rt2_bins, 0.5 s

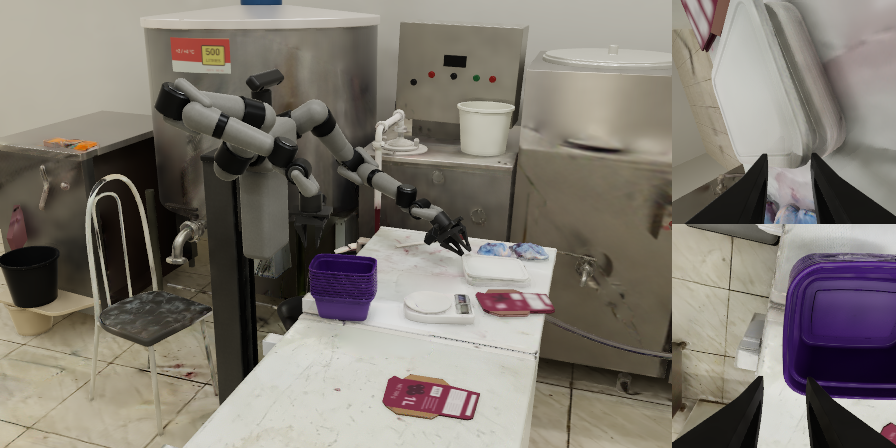R 299 -296 198, 0 0 -100, 98 18 0, 27. L 628 123 61, 72 -23 -66, -62 20 -75, 27. Base. Camera 897 -1770 830, -32 88 -34, 94 34 0

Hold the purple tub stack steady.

0 128 128 128 128 128 128 175 96 115 171 121 120 112 95 128 128 128
